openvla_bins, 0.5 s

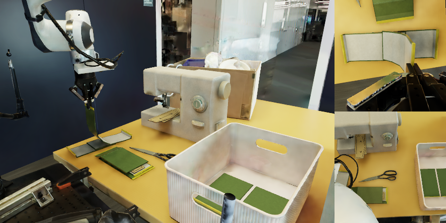R -309 -24 994, 2 94 34, -78 23 -59, 3. Camera 493, 0 -94 -33

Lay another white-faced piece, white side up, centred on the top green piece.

166 116 97 128 185 149 1
